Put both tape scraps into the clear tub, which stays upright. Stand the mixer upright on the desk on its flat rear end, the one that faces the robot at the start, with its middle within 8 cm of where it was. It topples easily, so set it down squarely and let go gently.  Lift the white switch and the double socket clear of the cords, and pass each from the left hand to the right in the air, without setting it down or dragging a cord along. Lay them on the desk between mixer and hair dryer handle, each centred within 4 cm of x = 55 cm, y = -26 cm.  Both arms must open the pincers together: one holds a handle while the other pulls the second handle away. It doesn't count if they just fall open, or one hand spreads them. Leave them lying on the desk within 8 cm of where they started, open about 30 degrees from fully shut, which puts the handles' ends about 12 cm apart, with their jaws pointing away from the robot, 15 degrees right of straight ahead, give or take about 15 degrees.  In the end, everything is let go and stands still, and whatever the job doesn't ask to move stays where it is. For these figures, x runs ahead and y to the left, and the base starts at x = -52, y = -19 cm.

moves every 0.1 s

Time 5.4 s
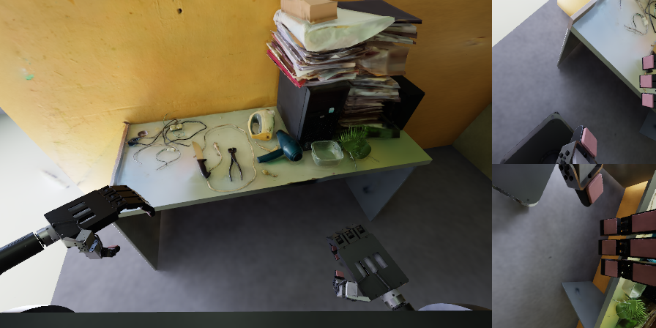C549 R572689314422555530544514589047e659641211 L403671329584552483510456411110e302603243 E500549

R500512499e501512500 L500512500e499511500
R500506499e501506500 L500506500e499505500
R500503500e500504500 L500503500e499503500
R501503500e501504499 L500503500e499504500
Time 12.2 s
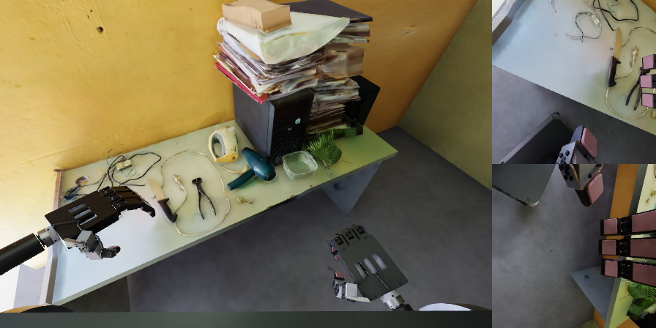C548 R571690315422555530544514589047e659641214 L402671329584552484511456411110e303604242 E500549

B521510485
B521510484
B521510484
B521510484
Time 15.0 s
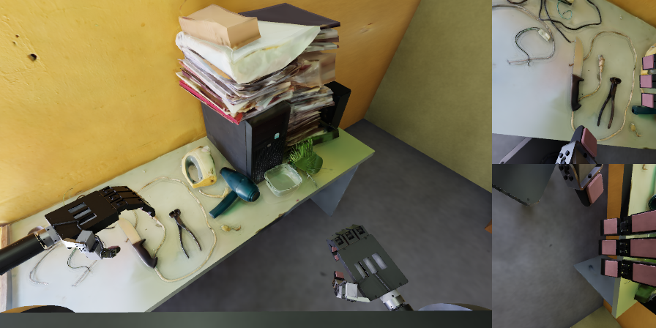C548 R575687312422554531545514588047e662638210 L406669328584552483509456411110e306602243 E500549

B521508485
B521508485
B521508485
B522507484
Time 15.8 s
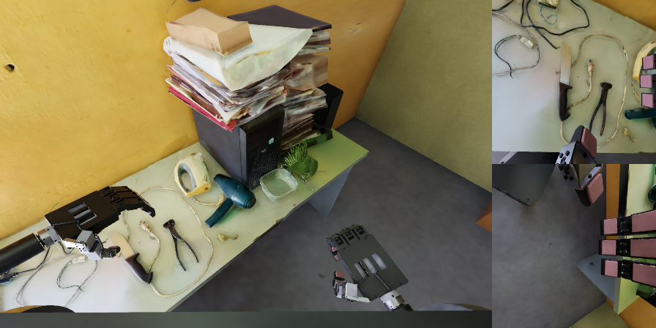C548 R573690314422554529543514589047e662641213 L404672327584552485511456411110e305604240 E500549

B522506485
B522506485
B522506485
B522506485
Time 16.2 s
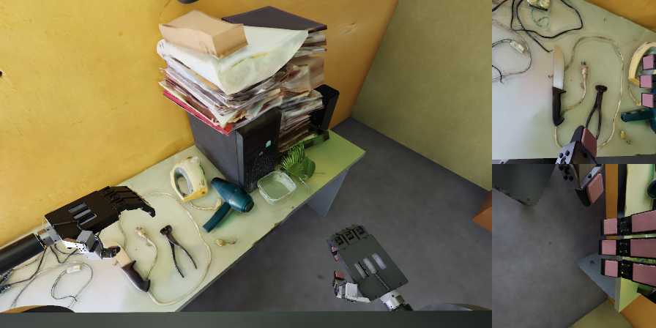C548 R572689316421554529543514589047e661640215 L403671328584552485511456411110e304604241 E500549

B522507484
B522507484
B522507484
B522507484
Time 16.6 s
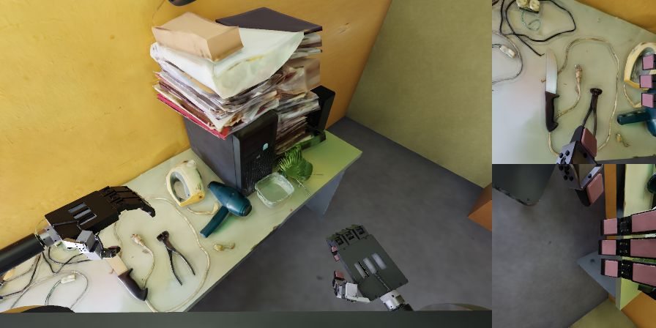C547 R573688313422554531545514588047e660639210 L404670329584552483509456411110e304602243 E500549

B522507485
B522507485
B522507485
B522507485
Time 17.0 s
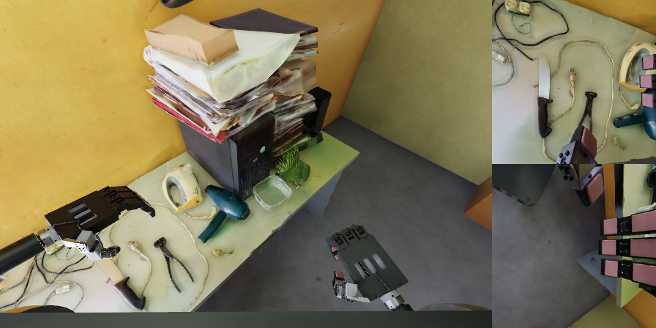C548 R573686314422554530544514589047e660637212 L403668328584552484510456411110e304601242 E500549

B522507484
B522507484
B522506484
B522506484
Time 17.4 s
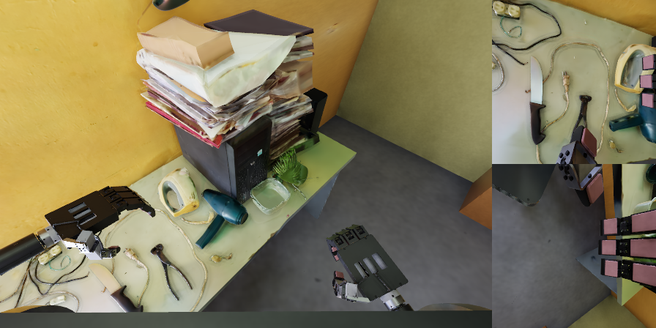C548 R573689313421554529543514589047e662641212 L404671327584552485511456411110e305604239 E500549

B522506485
B522507485
B522507485
B522507484
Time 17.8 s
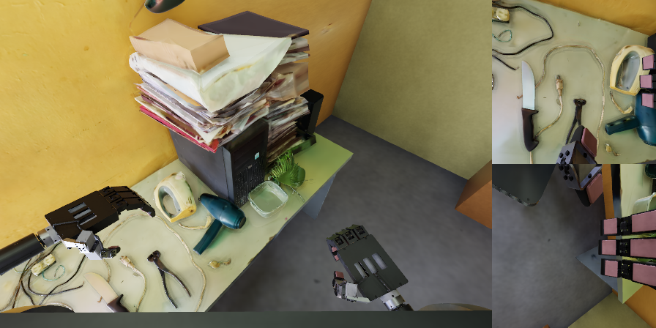C548 R575689316422554530544514589047e663641214 L405671330584552484510456411110e306604243 E500549

B523507484
B523507485
B522507485
B522507485
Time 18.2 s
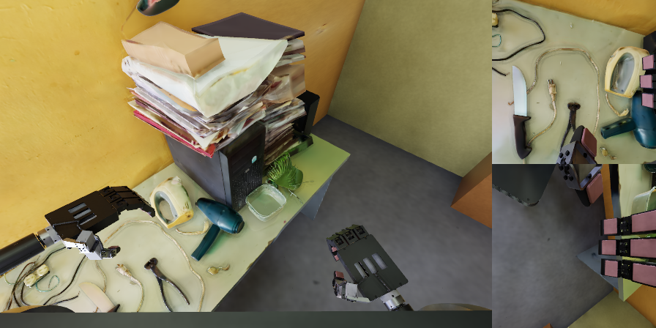C548 R573689311421554529543514589047e662640211 L404671323584552485511456411110e306603235 E500549

B522507484
B522507484
B522507484
B522507484
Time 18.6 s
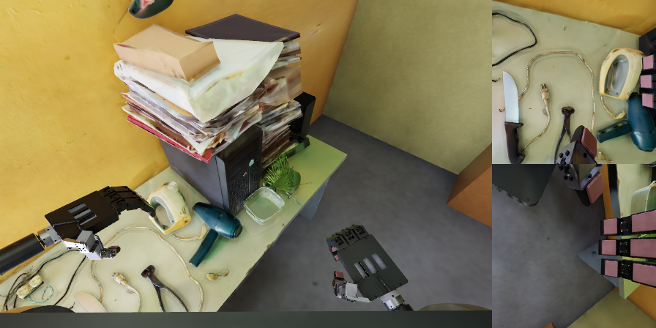C548 R574690314421554529543514589047e662641213 L405671327584552485511456411110e306604240 E500549

B522507484
B522507485
B522507485
B522507485
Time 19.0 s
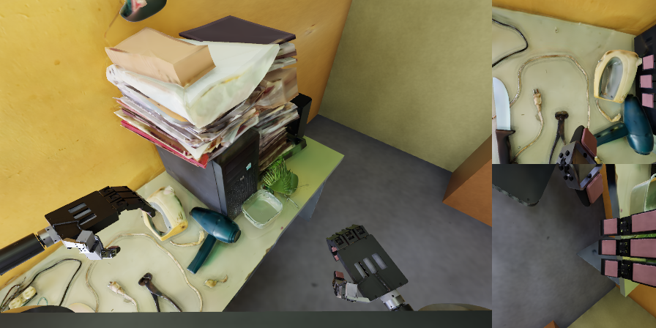C548 R571689313422554530544514589047e658640211 L402671328584552484510456411110e302604242 E500549

B522508484
B522508484
B522508484
B523507484
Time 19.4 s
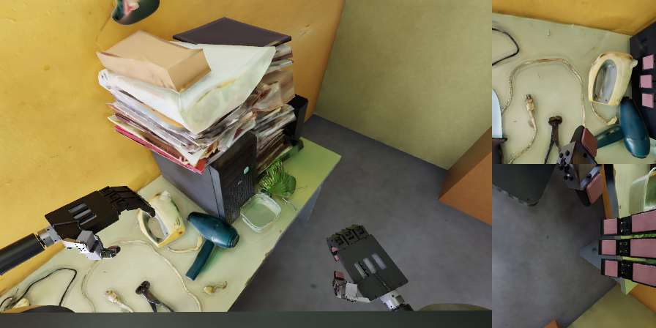C549 R572690314421554529543514589047e662641214 L403671326584552485511456411110e305604238 E500549

B518505488
B513504492
B508502495
B505501497
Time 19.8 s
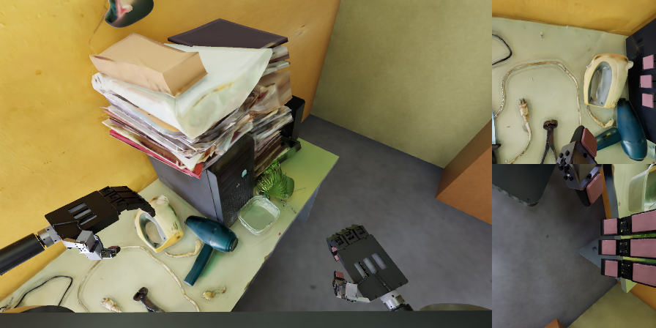C548 R572687317422554530544514589047e660638215 L403669331584552484510456411110e304602244 E500549

hold
hold
hold
L504517522
L508532543501501499500
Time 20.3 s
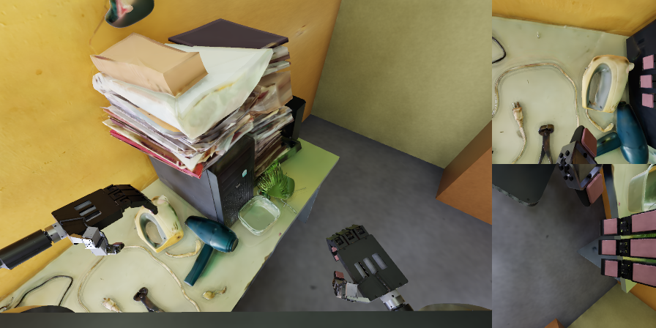C548 R572687317422554530544514589047e660638215 L404674337584552485510456411110e306605249 E500548

L510531542
L508527533
Re498492501 L506525532e520511526
Re498492501 L506525533499503501500e522511526
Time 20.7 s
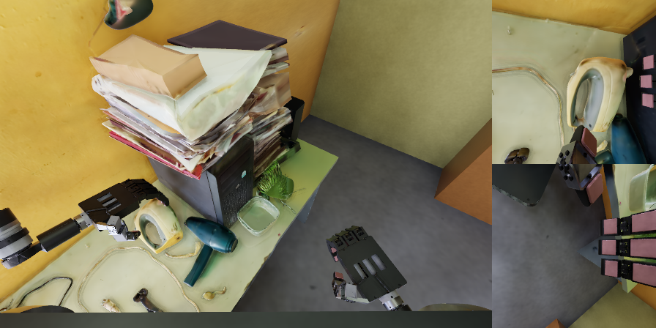C548 R572689314422554530544514589048e660639212 L406686348585551485510457410110e313613257 E500548

R500497500 L508523533499503501500
L506524535500502502500
R500503500 L504513520
R500503500 L502503505
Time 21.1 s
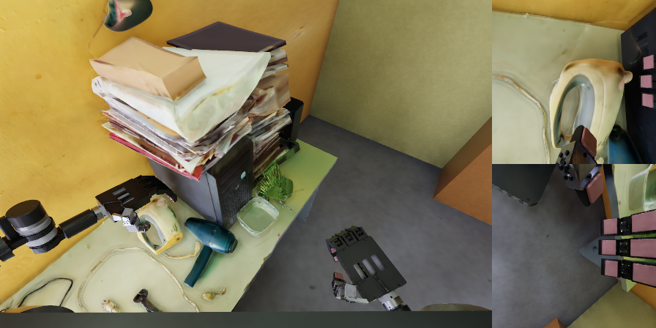C549 R571692314422555530544514589048e659641212 L408698360584551483508456410110e320622266 E500548

hold
hold
hold
hold
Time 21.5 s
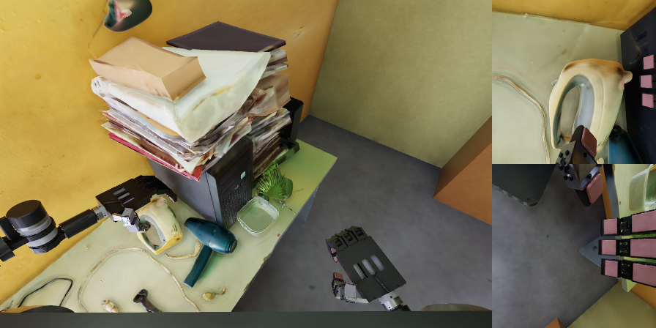C549 R571692314422555530544514589048e659642212 L408698360584551483508456410110e321623266 E500548

L500509499
L500519498500499501500
L500523496
L500521497
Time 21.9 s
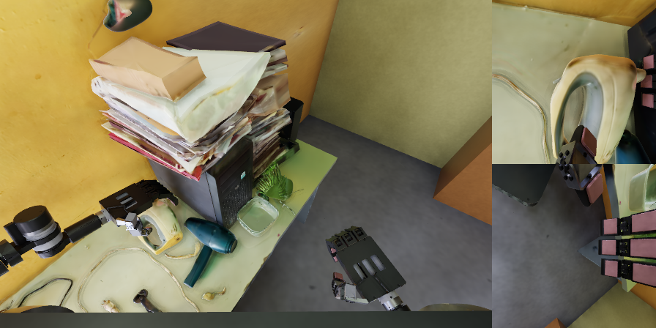C549 R571692314422555530544514589048e659642212 L408705359584552484509457410110e325628263 E500548

L500520497499499500500
L500520497
L500519498e517518489
L500518499e518518489
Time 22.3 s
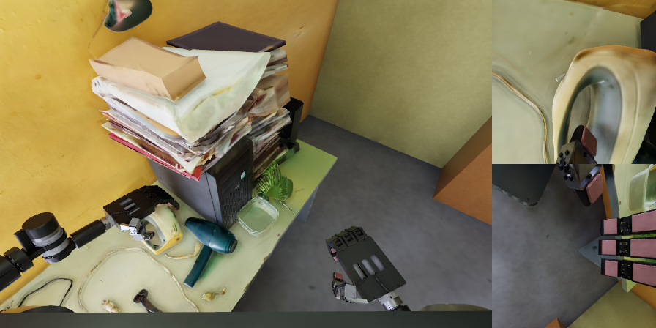C549 R571692314422555530544514589048e659642212 L408714359584552484510456411110e330634260 E500548

L500511499
L500502499
L500500499500500500489
L500500500500500500489
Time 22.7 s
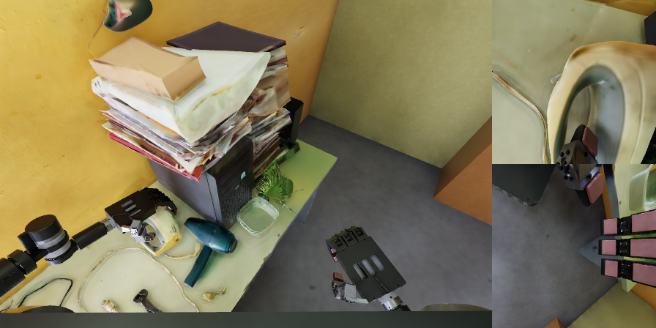C549 R571692314422555530544514589048e659642212 L408715359584552484510456411099e332636259 E500548

hold
hold
hold
hold
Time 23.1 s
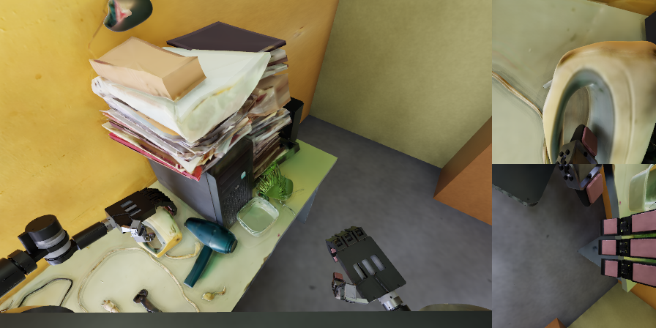C549 R571692314422555530544514589048e659642212 L408715359584552484510456411099e333636259 E500548

L500500500500500500489
L500500500500500500489
hold
hold
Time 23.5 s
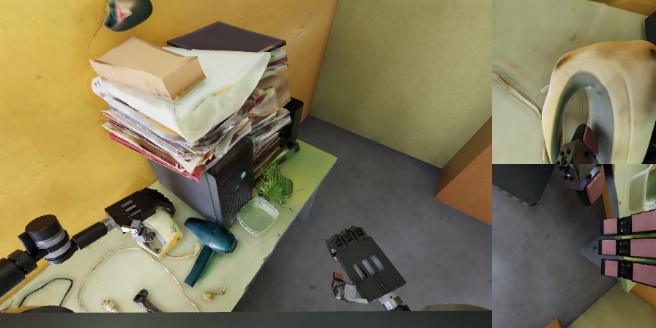C549 R571692314422555530544514589048e659642212 L408715359584552484510456411088e333636259 E500548

hold
L500499499500500500489
L500499500500500500489
hold
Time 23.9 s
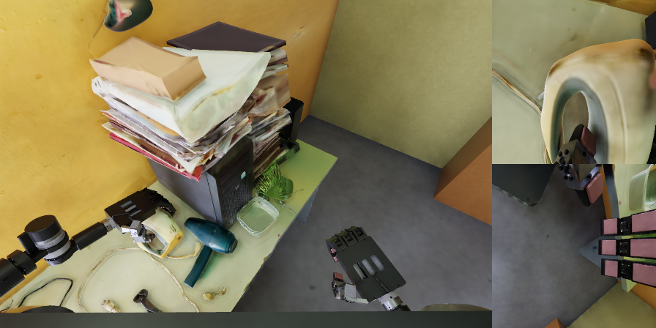C549 R571692314422555530544514589048e659642212 L408715358584552484510456411077e332636259 E500548

L500500501
hold
hold
hold
hold
